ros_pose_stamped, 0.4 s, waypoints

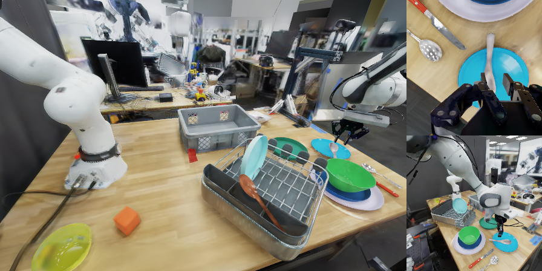R 606 -254 90, -1 -1 -100, 72 69 -1, 34. Camera 177 574 527, 80 -25 -55, -28 -96 3
pose: {position: {x: 0.6061, y: -0.2545, z: 0.0902}, orientation: {x: -0.394, y: -0.919, z: 0.005, w: 0.001}}
gripper: {position: 0.0340}

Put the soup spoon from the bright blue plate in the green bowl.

pose: {position: {x: 0.6055, y: -0.2540, z: 0.0890}, orientation: {x: -0.395, y: -0.919, z: 0.003, w: 0.000}}
gripper: {position: 0.0345}
